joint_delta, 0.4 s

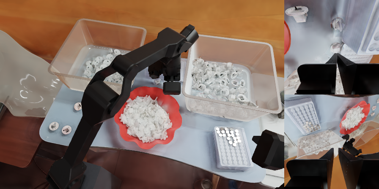R joints 41 52 62 -56 -1 -140, 196 -142 241, 52 46 -72, -15 88 45, 10. L joints -27 135 119 -61 1 -127, 454 71 43, 19 -12 -98, 97 18 16, 0. Camera 27 82 636, 48 13 -87, 26 -97 -1

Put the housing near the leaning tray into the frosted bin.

R500500500500500500501 L501512506502503500500
